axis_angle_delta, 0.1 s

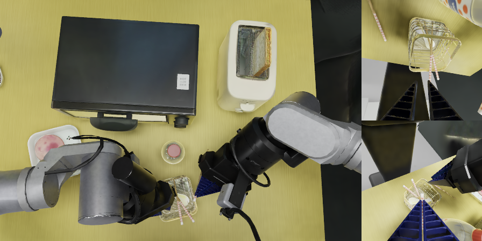R 233 -63 212, -58 52 -63, 50 84 23, 5. L 190 18 159, -26 -32 -91, 47 -87 17, 22. Camera 300 3 872, 15 -4 -99, 0 -100 4

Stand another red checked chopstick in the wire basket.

right position: -0.5 0.7 0.5; rotation: 0.49 0.77 -0.42 3.6; gripper: 0.0
left position: -0.2 1.1 -0.6; rotation: 0.53 -0.85 0.01 1.1; gripper: 2.2
